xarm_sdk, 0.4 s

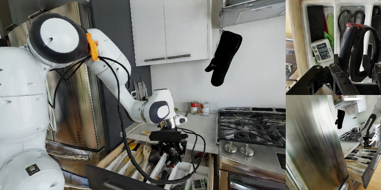R 467 -244 24, 3 -15 -99, 4 99 -15, 42. Camera -137 -413 454, 87 46 -17, 45 -89 -9
arm.set_servo_cartesian([467.0, -243.9, 24.0, -171.2, 2.1, 178.0])
arm.set_gripper_position(415)

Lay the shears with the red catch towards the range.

arm.set_servo_cartesian([530.9, -262.4, 82.7, -176.7, 5.3, 178.0])
arm.set_gripper_position(17)
